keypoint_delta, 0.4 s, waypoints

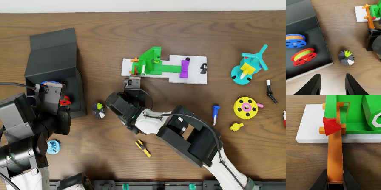R -53 900 349, 2 54 84, 100 3 -4, 15. L -237 655 193, 10 75 65, 99 1 -16, 27. Camera 915, -2 94 33, 100 2 0

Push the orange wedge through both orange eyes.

R496506491485505496511504497 L500498499505500500496500501
